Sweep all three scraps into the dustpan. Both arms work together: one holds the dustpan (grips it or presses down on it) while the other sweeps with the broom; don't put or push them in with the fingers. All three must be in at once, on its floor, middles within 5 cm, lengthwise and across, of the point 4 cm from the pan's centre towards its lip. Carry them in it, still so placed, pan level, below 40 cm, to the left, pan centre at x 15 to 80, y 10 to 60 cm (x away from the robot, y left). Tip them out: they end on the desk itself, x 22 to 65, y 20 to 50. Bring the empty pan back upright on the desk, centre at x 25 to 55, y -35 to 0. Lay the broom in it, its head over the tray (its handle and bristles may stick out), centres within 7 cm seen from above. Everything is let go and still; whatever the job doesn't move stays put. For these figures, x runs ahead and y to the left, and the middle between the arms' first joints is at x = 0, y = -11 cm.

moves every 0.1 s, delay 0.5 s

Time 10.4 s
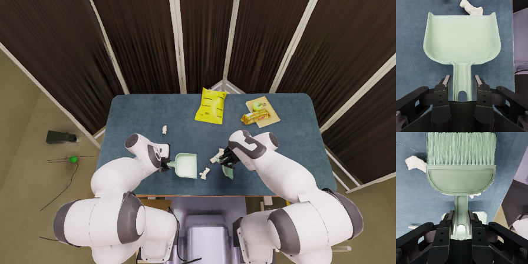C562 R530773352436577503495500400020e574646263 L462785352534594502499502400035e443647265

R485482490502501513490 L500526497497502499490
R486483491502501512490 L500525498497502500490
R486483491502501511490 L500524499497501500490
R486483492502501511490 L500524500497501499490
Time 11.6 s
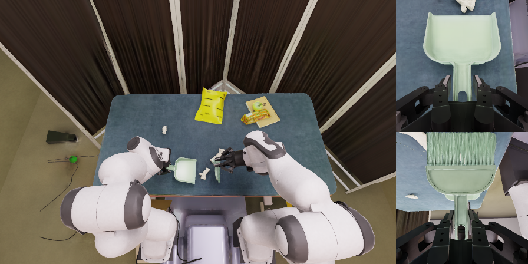C562 R524764347418557505493498400020e578647258 L461792349533594500493502400035e445646273

R498496499 L499511497
R500498500 L498508496
L498504497
hold
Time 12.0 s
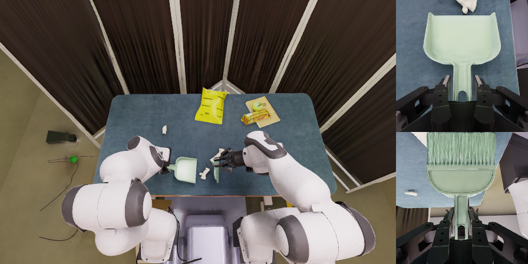C562 R522763346416554505493499400020e578647257 L462792351534594500493502400035e446646276

L500497499
L500496500
L500496500
L501496499
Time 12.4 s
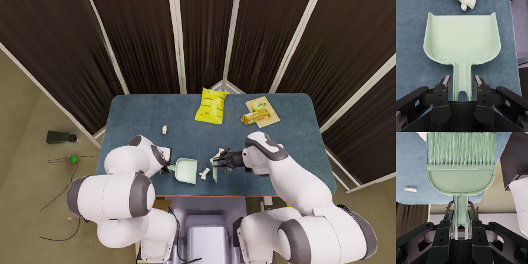C562 R522762346415552506493500400020e579647255 L462796350533594496492499400035e447646280

L501497499
L501497499
L501497499
L501497499
L502497499
L502497499
L501498498
L501499497
L501500496
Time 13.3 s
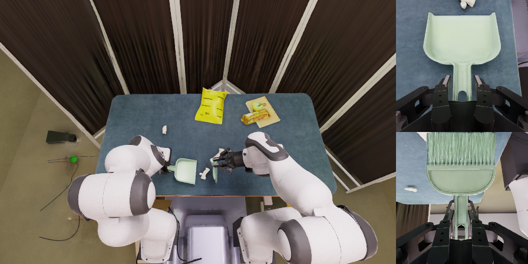C562 R522762346415552506493500400020e579647255 L462796350533594497492499400035e447646281

L501501496
L500500498
L500500499
hold
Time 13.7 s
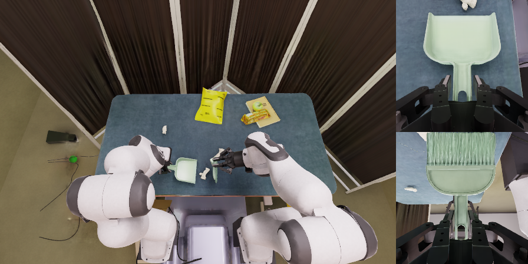C562 R522762346415552506493500400020e579647255 L462795351534594498492500400035e447646280

hold
L503502499
L505505498
L508507496500500501490
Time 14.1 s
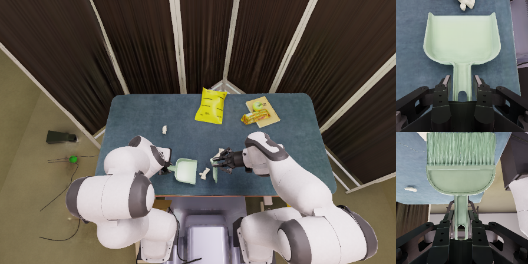C562 R522762346415552506493500400020e579647255 L462795350534594497492500400035e447646280

L508509496
R496509501 L505513497
R493518500 L502517499
R488528499500500499490 L499517500500502503490
R485536497 L496517501499502504490
R472532497499499499490 L495517502498501504490
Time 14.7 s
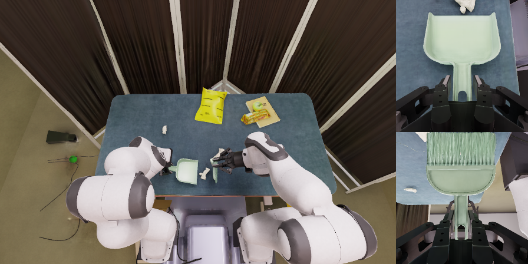C562 R522762346415552506493499400020e578647257 L465795349535594498493500400035e447646280

R461524499499498502490 L494516502498501503490
R452514502500498504490 L495516503498501503490
R448507503500498505490 L495516503498502503490
R461503503500498504490 L495515504498502504490
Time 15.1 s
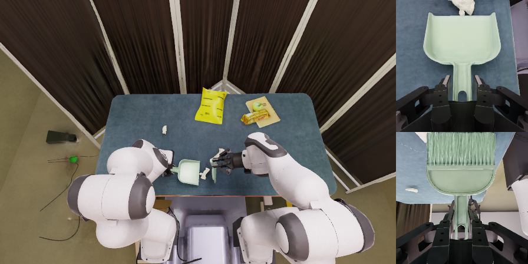C562 R520767346414551508491500400020e577646262 L466796348535594499493502400035e447646280

R464500502500498504490 L495515504498502503490
R465498502500498505490 L497515505498501503490
R462496501501498506490 L498514505498501503490
R459495499501498506490 L498514505498502503490
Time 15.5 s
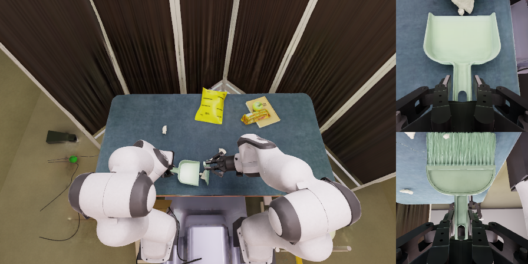C562 R509772346412547508491500400020e574646273 L466798348535594499494502400035e447646282

R469497498500498504490 L498513505498502503490
R480499497 L497513505498502503490
R496491498500498497490 L496513505498501503490
R508482498500499494490 L496513506498501503490
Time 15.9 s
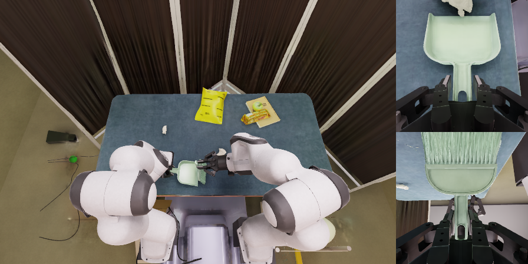C562 R499772348410542508491500400020e570646280 L465798348535594500494502400035e448646282

R508473497499499490490 L496513505498501503490
R506464495499499489490 L496512502497501503490
R514464501500497491490 L497511499497501502490
R524470506501494494490 L498508496497501501490
